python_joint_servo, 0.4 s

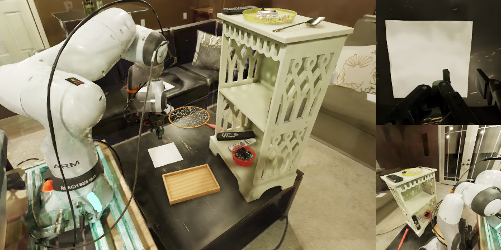R joints 35 72 10 -89 -26 157 72, 410 454 109, -2 0 -100, 15 99 -1, 37. Camera 34 -506 908, 41 70 -58, 86 -52 -1
arm.servo_j([0.614, 1.258, 0.178, -1.554, -0.457, 2.747, 1.255])
arm.gripper.move(0.037)

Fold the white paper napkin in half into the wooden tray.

arm.servo_j([0.649, 1.526, 0.181, -1.196, -0.450, 2.675, 1.219])
arm.gripper.move(0.038)
